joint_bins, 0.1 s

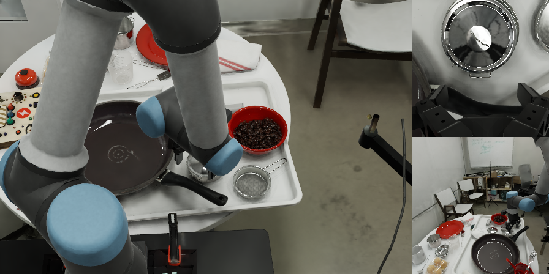R joints -228 -60 140 -163 -92 -14, 322 -175 84, -11 8 -99, -56 -83 0, 85. Camera -393 -163 1084, 63 -3 -77, -5 -100 0

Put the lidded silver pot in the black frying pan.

128 129 128 127 128 129 243
